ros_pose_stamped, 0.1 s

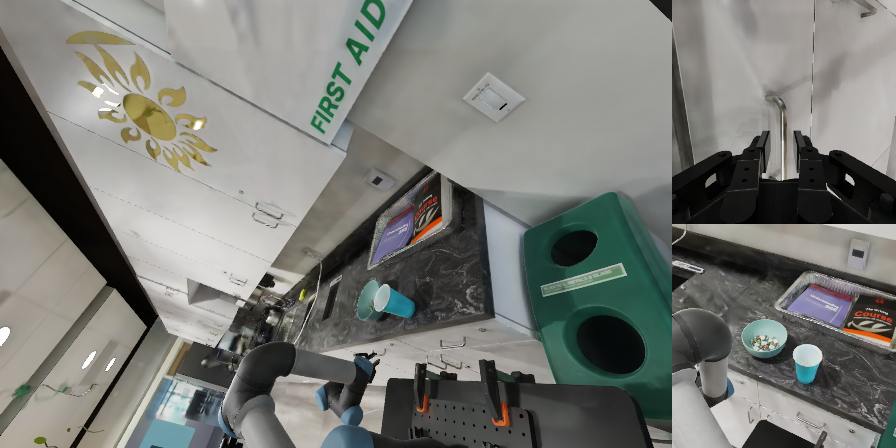R 312 593 99, 71 0 -70, -70 0 -71, 22. Camera 59 -550 767, 57 79 -22, 24 -42 -88
pose: {position: {x: 0.3121, y: 0.5928, z: 0.0990}, orientation: {x: -0.653, y: 0.652, z: -0.273, w: 0.272}}
gripper: {position: 0.0222}

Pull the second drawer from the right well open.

pose: {position: {x: 0.3251, y: 0.5926, z: 0.0861}, orientation: {x: -0.653, y: 0.652, z: -0.273, w: 0.272}}
gripper: {position: 0.0219}
